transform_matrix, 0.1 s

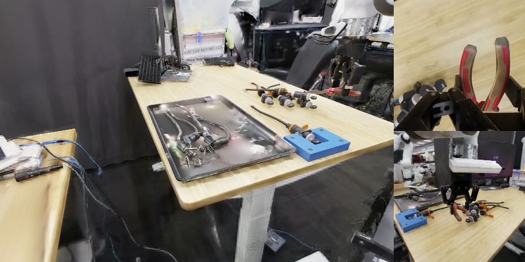R 419 -288 98, -3 1 -100, -74 68 3, 57. Camera 206 534 346, 66 -58 -48, -67 -74 -3
matrix: -0.676 -0.736 -0.034 0.419 -0.736 0.676 0.009 -0.288 0.016 0.031 -0.999 0.098; gripper: 0.057

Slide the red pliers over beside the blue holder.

matrix: -0.477 -0.879 0.001 0.409 -0.879 0.477 -0.004 -0.273 0.003 -0.003 -1.000 0.102; gripper: 0.018
